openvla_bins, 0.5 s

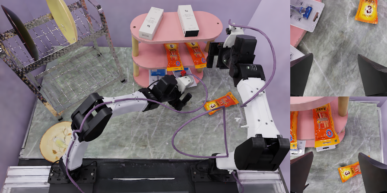R 308 -160 861, -5 -49 87, 100 -4 3, 87. L 165 0 981, 71 -14 69, 55 72 -42, 86. Camera 958, 1 -52 -85

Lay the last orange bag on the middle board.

128 128 127 128 129 129 254 165 146 151 131 135 134 255
